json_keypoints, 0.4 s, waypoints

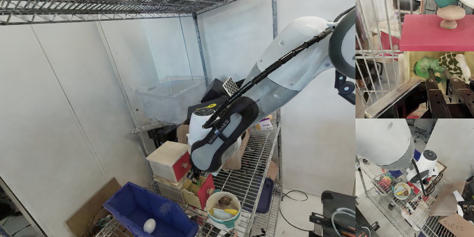R 770 -83 83, 32 3 -95, -9 100 0, 15. Camera 349 346 615, 66 -66 -36, -75 -61 -25
{"arm": {"points": [732.1, -86.6, 196.5, 771.7, -100.3, 82.8, 768.7, -65.8, 82.8]}}

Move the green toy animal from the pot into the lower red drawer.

{"arm": {"points": [735.7, -86.6, 190.9, 777.0, -95.6, 77.9, 775.3, -71.7, 77.9]}}
